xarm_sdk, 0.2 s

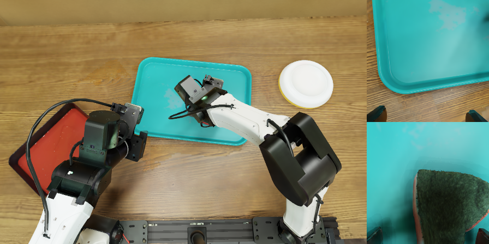R 378 -40 30, 41 -13 -90, -30 -95 0, 57. L 260 169 167, 60 -22 -77, -34 -94 1, 55. Camera 66 35 788, 33 1 -94, -2 -100 -1
right.set_servo_cartesian([378.1, -40.4, 29.6, 179.7, -25.4, -17.4])
right.set_gripper_position(517)
left.set_servo_cartesian([260.1, 168.7, 167.4, 179.6, -39.5, -19.9])
left.set_gripper_position(500)

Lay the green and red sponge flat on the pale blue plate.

right.set_servo_cartesian([376.4, -48.5, 21.7, 178.7, -24.9, -17.0])
right.set_gripper_position(526)
left.set_servo_cartesian([260.0, 168.7, 167.3, 179.6, -39.4, -19.9])
left.set_gripper_position(506)
